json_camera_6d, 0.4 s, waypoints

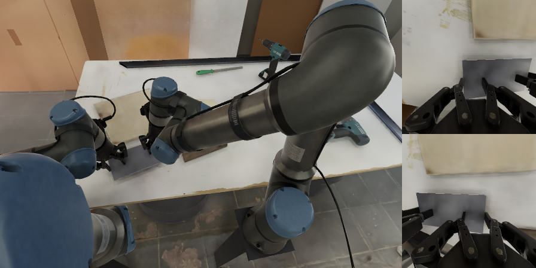R -179 62 828, -23 65 72, 85 -22 47, 50. L -317 115 773, 6 54 84, 88 -42 21, 50. Camera 748, 9 -60 -79
{"right": {"position": [-0.179, 0.062, 0.828], "rotation": [-0.464, -0.728, 0.505, 0.854, -0.216, 0.473], "gripper": 0.050}, "left": {"position": [-0.317, 0.115, 0.773], "rotation": [-0.469, -0.725, 0.505, 0.881, -0.422, 0.213], "gripper": 0.050}}

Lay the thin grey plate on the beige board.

{"right": {"position": [-0.180, 0.052, 0.818], "rotation": [-0.464, -0.729, 0.503, 0.852, -0.213, 0.478], "gripper": 0.050}, "left": {"position": [-0.317, 0.104, 0.765], "rotation": [-0.468, -0.727, 0.502, 0.882, -0.422, 0.210], "gripper": 0.050}}
